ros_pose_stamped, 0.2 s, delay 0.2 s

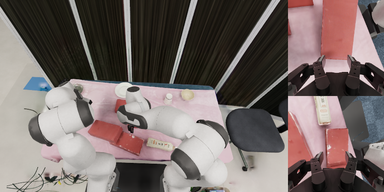R 272 65 197, -27 -2 -96, -92 28 25, 54. L 336 399 132, -24 -34 -91, -96 25 16, 53. Camera -157 -11 1204, 57 2 -82, 8 -100 3
right_pose: {position: {x: 0.2719, y: 0.0648, z: 0.1970}, orientation: {x: 0.593, y: -0.793, z: -0.074, w: 0.115}}
right_gripper: {position: 0.0539}
left_pose: {position: {x: 0.3356, y: 0.3986, z: 0.1320}, orientation: {x: 0.609, y: -0.764, z: 0.060, w: 0.204}}
left_gripper: {position: 0.0532}

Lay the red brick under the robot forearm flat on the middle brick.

right_pose: {position: {x: 0.2656, y: 0.1093, z: 0.1848}, orientation: {x: 0.580, y: -0.800, z: -0.083, w: 0.129}}
right_gripper: {position: 0.0540}
left_pose: {position: {x: 0.3376, y: 0.4198, z: 0.1097}, orientation: {x: 0.593, y: -0.769, z: 0.070, w: 0.227}}
left_gripper: {position: 0.0533}
